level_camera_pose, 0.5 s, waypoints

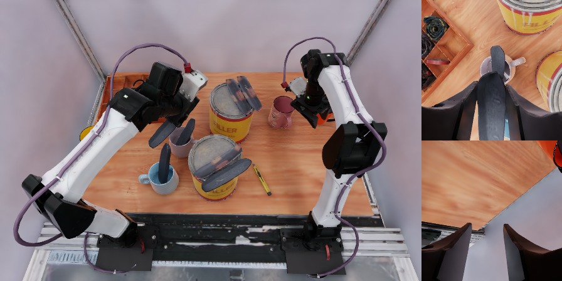R 363 684 479, 21 98 4, 77 -19 61, 40. L -99 585 445, 33 71 62, 72 23 -65, 36. Camera 854, -1 86 51, 100 2 0
R591671370521598504577481561040 L475646361533571562572523435036

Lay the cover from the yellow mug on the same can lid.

R605672381530595512551473582040 L488649353531582549565520426000
